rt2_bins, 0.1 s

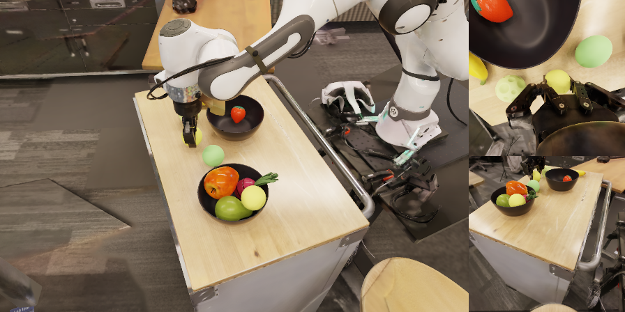R 696 -107 31, -2 -2 -100, 38 92 -3, 50. Camera 843 557 728, -25 -60 -76, -92 38 0

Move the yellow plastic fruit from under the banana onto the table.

0 128 128 128 129 128 129 47
